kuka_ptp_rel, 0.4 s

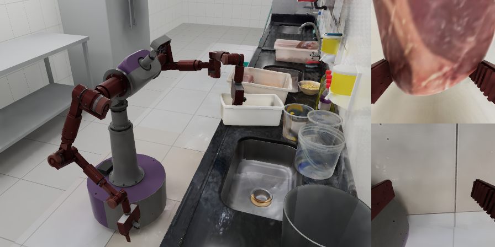R joints 117 -76 -87 -76 17 51 -8, 302 -407 -604, 12 0 -99, 2 -100 1, 92. L joints -56 96 -9 -48 -94 103 -78, 728 72 64, -2 -1 -100, 38 -93 0, 77. Base. Camera 1058 -1392 827, -34 80 -50, 92 39 0

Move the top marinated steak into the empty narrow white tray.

L: PTP_REL {A1 -0.13, A2 -0.42, A3 1.32, A4 -0.45, A5 -0.98, A6 -0.70, A7 -0.08}
L: GRIP(91.5)
